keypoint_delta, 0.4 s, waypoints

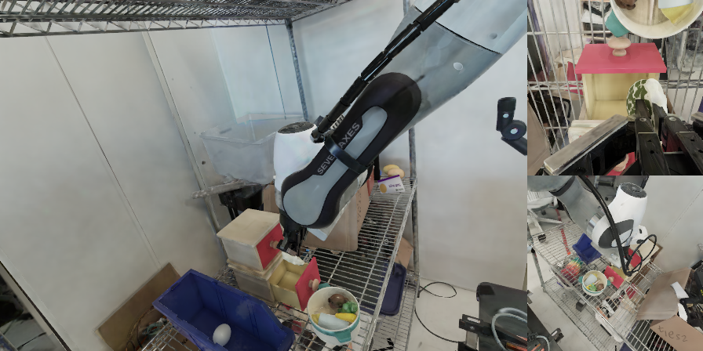R -29 440 537, -19 97 16, -58 2 -81, 9. Camera 615, -9 36 93, 97 25 0

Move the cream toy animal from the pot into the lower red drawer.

R472538528481497494492495509
